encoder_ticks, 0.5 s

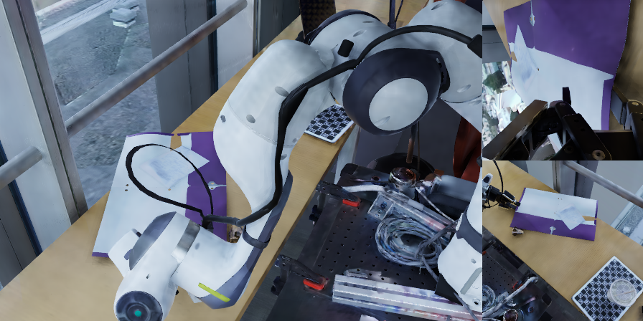R joints 35 52 3 -97 -68 111 57, 584 213 36, 42 -73 -54, -26 47 -84, 45. Camera 118 752 826, 37 -69 -63, -88 -48 0
2448,2641,2086,949,1273,3309,2698,45

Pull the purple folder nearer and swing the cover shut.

2415,2533,2091,885,1281,3324,2636,45
